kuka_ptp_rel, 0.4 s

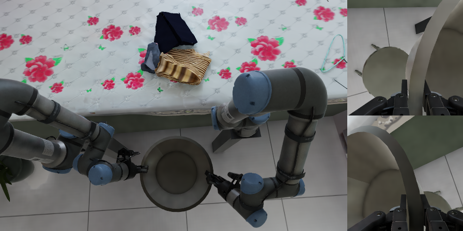R joints 91 -98 -129 -83 67 211, -249 -188 42, 59 41 -70, -16 -79 -59, 20. L joints -205 -86 -155 -8 107 -105, -195 129 41, 12 -43 -89, -15 -90 41, 19. Camera -288 -22 1106, 32 -1 -95, -8 -100 -1

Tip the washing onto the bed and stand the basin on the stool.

R: PTP_REL {A1 -0.09, A2 -3.19, A3 -0.87, A4 4.03, A5 -0.76, A6 -0.96}
R: GRIP(0.4)
L: PTP_REL {A1 -3.22, A2 -6.84, A3 0.35, A4 4.80, A5 1.92, A6 -4.44}
L: GRIP(0.0)
